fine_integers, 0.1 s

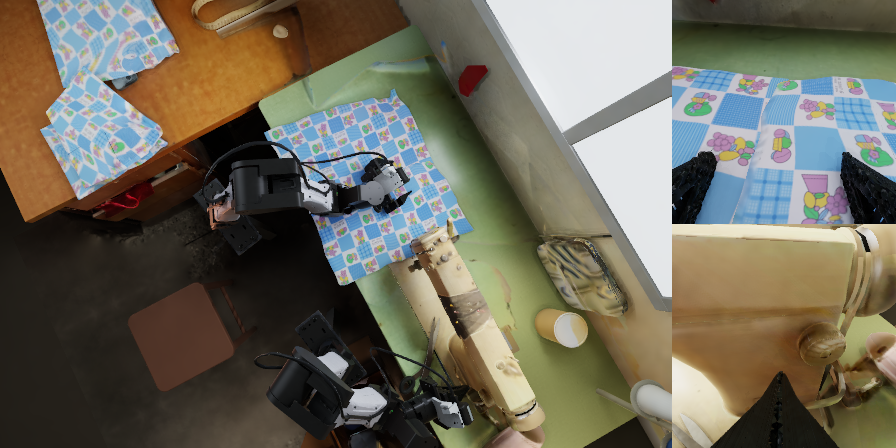R 212 -469 124, 90 -33 -29, -34 -94 1, 0. L 432 20 24, 87 -13 -47, -15 -99 1, 94. Camera 163 -49 1065, 6 7 -100, 79 -62 0
21169,-46908,12439,23235,-4046,17300,0,43177,2038,2367,26190,-1892,15696,9400

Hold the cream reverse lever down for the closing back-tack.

21089,-46754,11808,23428,-4342,17252,0,44983,1910,431,26881,-2479,14605,9400
